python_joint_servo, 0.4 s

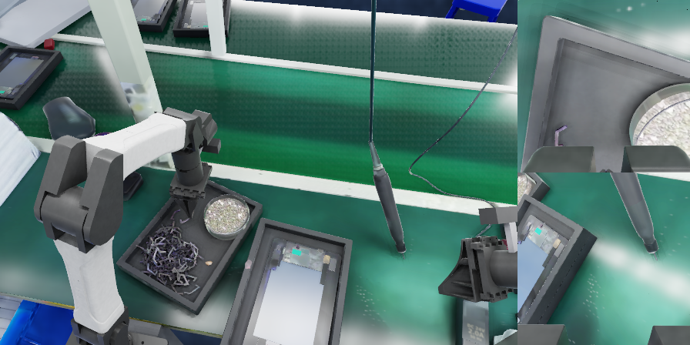R joints -38 81 65 -83 -38 -62, 184 -327 145, 28 57 -77, 44 -79 -42, 20. L joints -12 111 83 -64 0 -11, 299 209 61, -3 1 -100, -2 -100 -1, 1. Camera -79 -24 771, 59 11 -80, 18 -98 0
right.servo_j([-0.658, 1.412, 1.128, -1.441, -0.666, -1.087])
right.gripper.move(0.020)
left.servo_j([-0.205, 1.935, 1.442, -1.108, -0.004, -0.192])
left.gripper.move(0.001)

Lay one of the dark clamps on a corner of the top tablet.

left.servo_j([-0.492, 1.961, 1.615, -1.203, 0.015, -0.635])
left.gripper.move(0.000)
